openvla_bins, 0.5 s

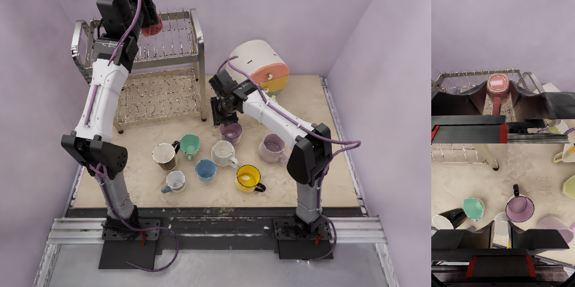R 20 -76 845, -22 10 97, 96 -13 23, 33. L -217 -414 663, 0 -88 48, 99 -5 -10, 53. Camera 858, 1 -49 -87

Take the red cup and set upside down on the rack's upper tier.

126 132 134 128 141 120 98 129 131 140 117 119 132 34
